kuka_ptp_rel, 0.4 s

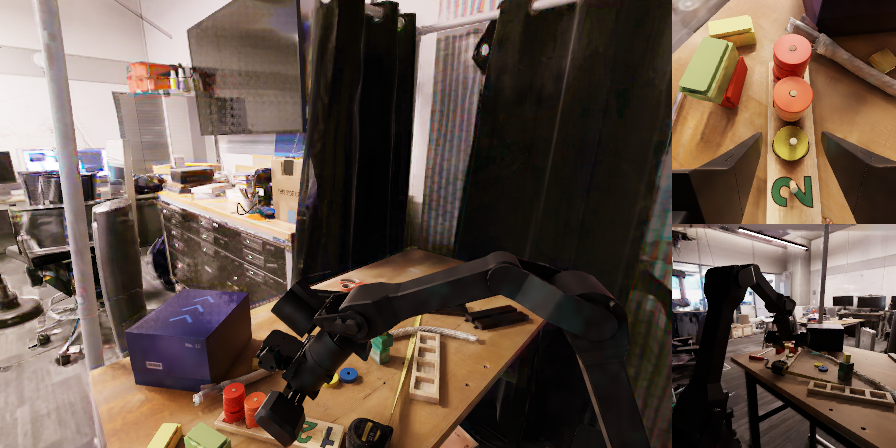R joints 14 113 87 -29 -2 -3, 489 131 51, 55 18 -82, 30 -95 -1, 53. Camera 158 447 480, 54 -80 -25, -83 -56 -1

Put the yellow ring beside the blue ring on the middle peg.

PTP_REL {A1 -0.10, A2 -0.61, A3 3.51, A4 -4.15, A5 -0.06, A6 -0.08}
GRIP(53.7)
